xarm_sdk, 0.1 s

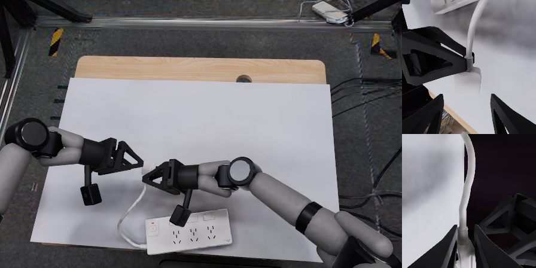R 379 172 109, -1 95 -30, 0 30 95, 17. L 408 207 137, 0 -69 -72, 4 72 -69, 49. Camera 197 -9 894, 36 7 -93, 5 -100 -6
right.set_servo_cartesian([379.3, 172.1, 108.7, 107.3, -0.1, -179.5])
right.set_gripper_position(165)
left.set_servo_cartesian([408.5, 207.0, 137.4, -136.4, 1.2, 178.4])
left.set_gripper_position(464)

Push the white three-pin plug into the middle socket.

right.set_gripper_position(0)
left.set_servo_cartesian([410.4, 196.4, 128.0, -137.2, 2.4, 177.3])
left.set_gripper_position(466)
